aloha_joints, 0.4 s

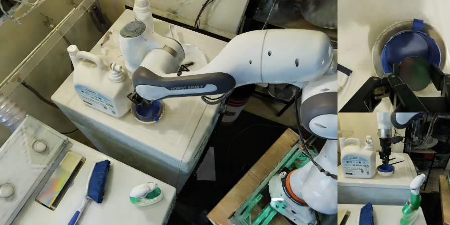R joints 1 20 23 -95 -8 113 23, 605 235 236, -3 0 -100, -4 100 0, 49. Camera 222 453 969, 35 -30 -89, -65 -76 0
[0.020, 0.350, 0.397, -1.664, -0.137, 1.981, 0.397, 0.56]

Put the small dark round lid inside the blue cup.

[0.032, 0.399, 0.383, -1.741, -0.162, 2.101, 0.421, 0.11]
